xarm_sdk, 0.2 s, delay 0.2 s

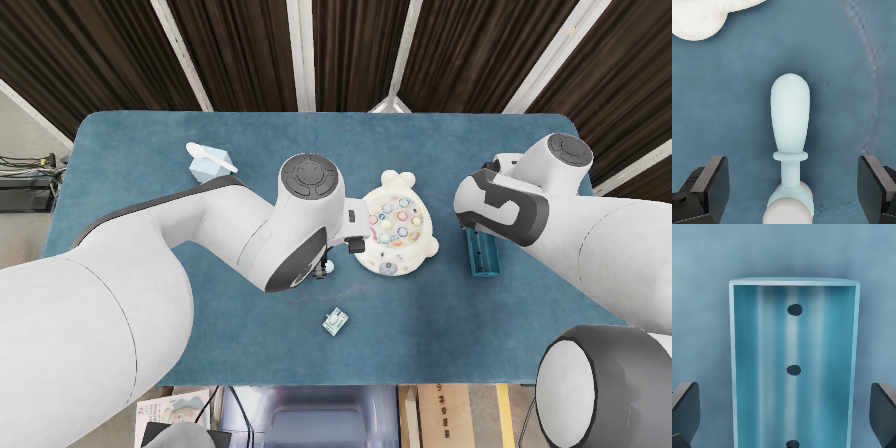R 564 -333 57, 0 1 -100, 13 -99 -1, 79. L 423 36 140, 0 0 -100, -98 -21 0, 60. Camera 219 -11 852, 35 2 -93, 12 -99 2
right.set_servo_cartesian([563.7, -333.2, 57.5, -179.6, 0.1, 7.3])
right.set_gripper_position(793)
left.set_servo_cartesian([422.6, 35.7, 139.9, -180.0, -0.2, -77.6])
left.set_gripper_position(599)

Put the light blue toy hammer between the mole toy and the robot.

right.set_servo_cartesian([561.8, -334.2, 99.6, -179.7, 0.3, 7.2])
right.set_gripper_position(794)
left.set_servo_cartesian([422.6, 35.6, 139.8, -180.0, -0.1, -77.6])
left.set_gripper_position(602)
